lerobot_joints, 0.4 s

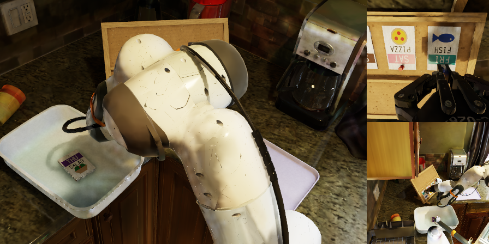R joints 55 31 -29 -123 24 204 0, 692 268 125, 81 13 -57, -17 99 -2, 8. Camera -255 192 837, 73 -8 -68, -4 -100 8
{"j1.pos": 54.9, "j2.pos": 30.6, "j3.pos": -29.1, "j4.pos": -122.6, "j5.pos": 23.6, "j6.pos": 203.6, "j7.pos": -0.4, "grip.pos": 9}

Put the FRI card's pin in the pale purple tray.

{"j1.pos": 57.3, "j2.pos": 29.9, "j3.pos": -30.9, "j4.pos": -123.9, "j5.pos": 25.2, "j6.pos": 203.5, "j7.pos": -1.3, "grip.pos": 0}
